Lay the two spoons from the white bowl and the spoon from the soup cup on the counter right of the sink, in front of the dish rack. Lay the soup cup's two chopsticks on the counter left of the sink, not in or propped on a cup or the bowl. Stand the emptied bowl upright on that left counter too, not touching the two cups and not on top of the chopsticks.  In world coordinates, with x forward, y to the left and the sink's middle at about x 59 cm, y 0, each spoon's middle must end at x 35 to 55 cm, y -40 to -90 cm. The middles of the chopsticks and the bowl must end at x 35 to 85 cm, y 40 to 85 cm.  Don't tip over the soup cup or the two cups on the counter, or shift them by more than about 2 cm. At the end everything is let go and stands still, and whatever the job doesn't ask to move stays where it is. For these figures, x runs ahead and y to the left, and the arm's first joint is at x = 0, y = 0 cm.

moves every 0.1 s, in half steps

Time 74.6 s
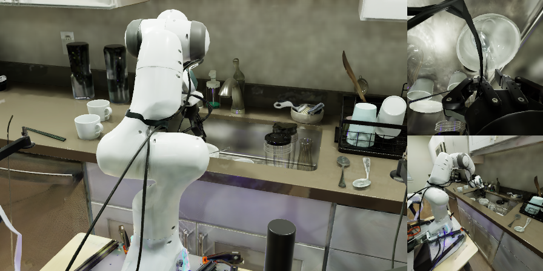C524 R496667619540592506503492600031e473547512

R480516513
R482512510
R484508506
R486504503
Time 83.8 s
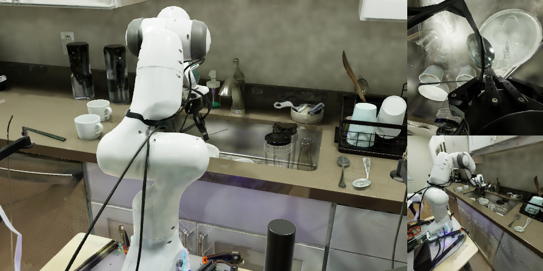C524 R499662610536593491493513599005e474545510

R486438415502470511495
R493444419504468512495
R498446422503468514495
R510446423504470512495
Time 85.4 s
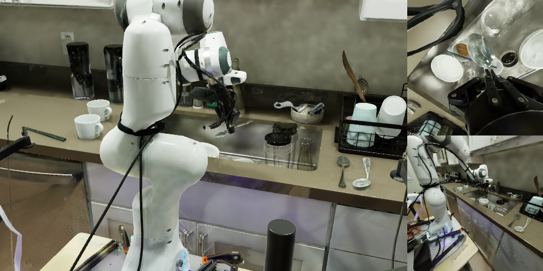C524 R522639574521598499447512584005e476523472

R581492457507484504495
R582494455507482504495
R581496457507482504495
R581496457507484504495
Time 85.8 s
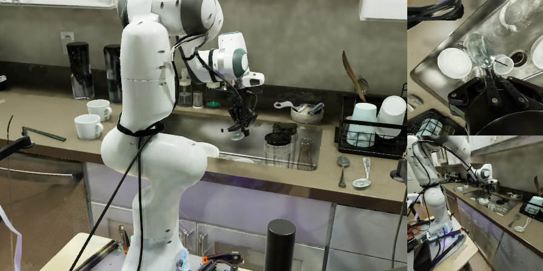C524 R535639566518598500440511579005e477523469

R581494457507484504495
R582494458507484504495
R584494459507484504495
R584496459506484502495
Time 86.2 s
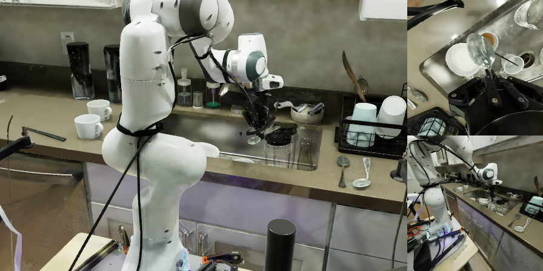C524 R546639558514599501433509574005e479522467

R586496460506484502495
R586496463506484502495
R590494465506484502495
R594494466504484501495
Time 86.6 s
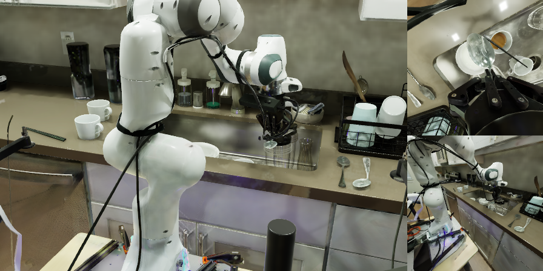C524 R557638550511599502427506568005e481523466

R597496468504484501495
R600500467502484501495
R600502467501484503495
R601504466499484502495
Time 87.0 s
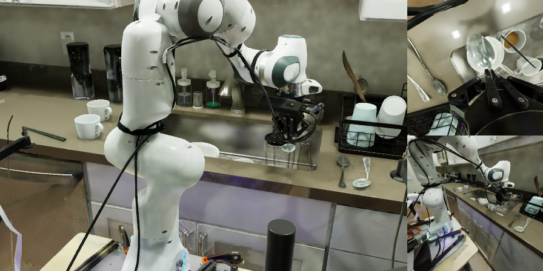C524 R569638543509600505421504562005e484523466

R600502465498484503495
R601502463498484503495
R601500463498484503495
R602502461498486503495
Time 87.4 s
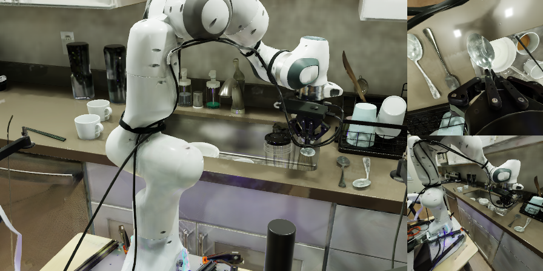C524 R581638536506600505416502555005e488525469

R602502461497486505495
R603502460497486505495
R604502461497484505495
R607502460496484502495
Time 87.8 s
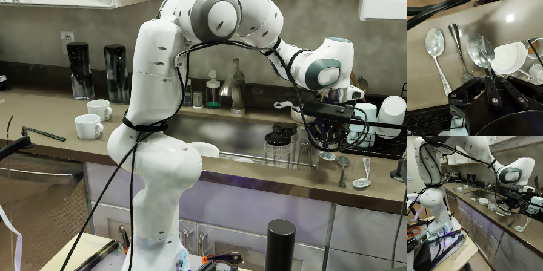C524 R593637529502600505412500548005e494527472

R607502460496484502495
R606502459496486502495
R606502459497486505495
R607502457497486505495
